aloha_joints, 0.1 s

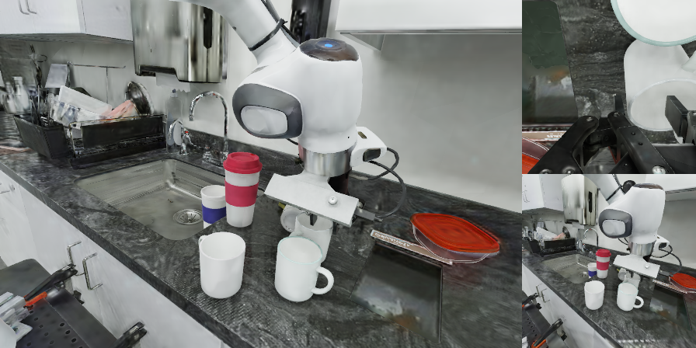R joints 0 14 -38 -129 53 151 -81, 488 -349 242, 41 0 -91, 2 100 1, 44. Camera 11 -474 520, 80 48 -36, 54 -84 8
[0.007, 0.248, -0.664, -2.260, 0.929, 2.635, -1.410, 0.51]

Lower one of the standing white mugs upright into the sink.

[-0.028, 0.335, -0.628, -2.209, 1.006, 2.632, -1.464, 0.05]
